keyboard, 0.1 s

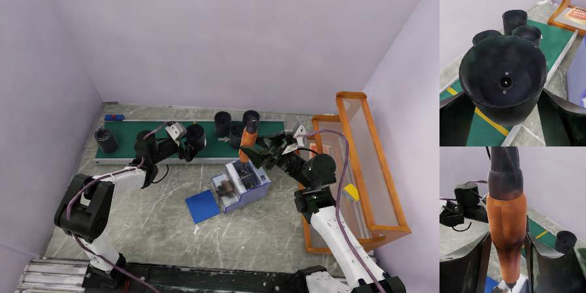R 95 621 420, -79 -21 57, 58 4 82, 37. L -75 808 556, 81 4 59, 59 4 -81, 69. Camera 985, 2 84 54, 100 -2 0

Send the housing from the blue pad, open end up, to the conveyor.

R> a1 x17 L> d6 f2 w8 x14
